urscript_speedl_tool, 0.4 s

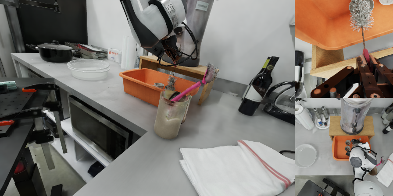R 162 95 670, 55 71 44, -51 -14 85, 9. Camera 299, 6 42 91, 99 -14 0

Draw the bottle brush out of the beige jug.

speedl(in_tool([-0.079, 0.008, -0.081, -0.01, 0.00, 0.00]), a=5)
rq_move(254)
